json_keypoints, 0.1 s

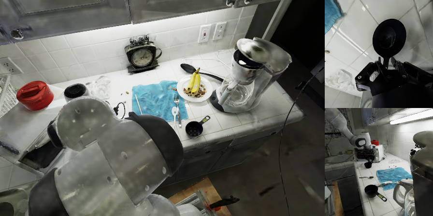R 532 102 39, 14 10 -98, -60 80 0, 40. Camera 20 -25 817, 51 -24 -83, -46 -89 -2
{"arm": {"points": [515.2, 90.3, 157.1, 549.9, 78.5, 39.0, 514.3, 126.3, 38.8]}}

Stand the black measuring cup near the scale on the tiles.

{"arm": {"points": [518.3, 93.1, 155.0, 540.8, 97.4, 36.8, 529.0, 113.6, 36.9]}}
